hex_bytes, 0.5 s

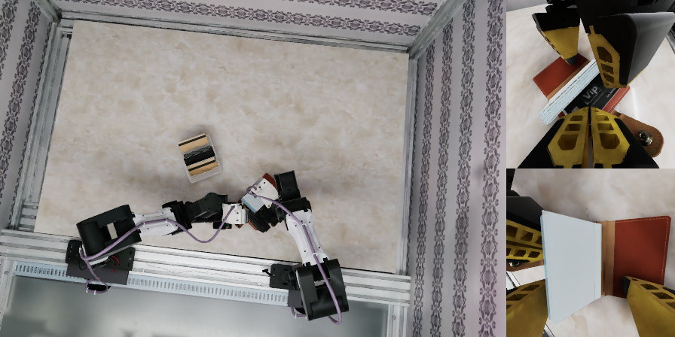R 37 1426 133, -39 92 8, 68 23 70, 83. L -34 1432 128, 78 62 9, 0 15 -99, 0. Camera 1451, 0 98 18, 100 0 0

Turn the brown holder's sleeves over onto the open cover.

8007FE8008077EC8001987FF803801800800800FFF
